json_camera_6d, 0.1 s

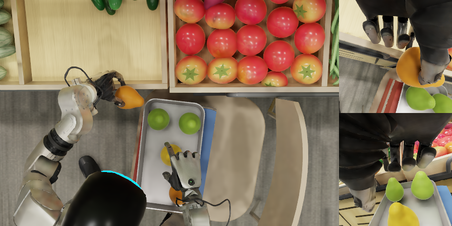R -1 121 1148, -45 -16 88, -2 99 17, 63, tips -14 -71 143, -14 -151 138, 5 -90 99, 16 -92 90, 31 -98 80. L -125 -42 1151, 58 53 62, 0 -76 65, 52, tips -20 75 139, -19 142 134, -3 95 93, 11 99 86, 25 101 78. Camera 1457, -10 6 -99
{"right": {"position": [-0.001, 0.121, 1.148], "rotation": [0.891, -0.055, 0.451, -0.024, 0.986, 0.167], "gripper": 0.063, "thumb": [-0.014, -0.071, 0.143], "index": [-0.014, -0.151, 0.138], "middle": [0.005, -0.090, 0.099], "ring": [0.016, -0.092, 0.090], "little": [0.031, -0.098, 0.080]}, "left": {"position": [-0.125, -0.042, 1.151], "rotation": [-0.817, 0.372, 0.440, 0.000, -0.764, 0.645], "gripper": 0.052, "thumb": [-0.020, 0.075, 0.139], "index": [-0.019, 0.142, 0.134], "middle": [-0.003, 0.095, 0.093], "ring": [0.011, 0.099, 0.086], "little": [0.025, 0.101, 0.078]}}

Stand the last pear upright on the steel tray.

{"right": {"position": [0.001, 0.119, 1.140], "rotation": [0.880, -0.117, 0.461, 0.020, 0.978, 0.209], "gripper": 0.066, "thumb": [-0.014, -0.072, 0.143], "index": [-0.014, -0.151, 0.138], "middle": [0.005, -0.090, 0.098], "ring": [0.016, -0.092, 0.090], "little": [0.031, -0.098, 0.080]}, "left": {"position": [-0.118, -0.036, 1.143], "rotation": [-0.767, 0.355, 0.535, 0.071, -0.781, 0.620], "gripper": 0.046, "thumb": [-0.020, 0.074, 0.139], "index": [-0.019, 0.142, 0.134], "middle": [-0.003, 0.095, 0.093], "ring": [0.011, 0.099, 0.086], "little": [0.025, 0.101, 0.078]}}
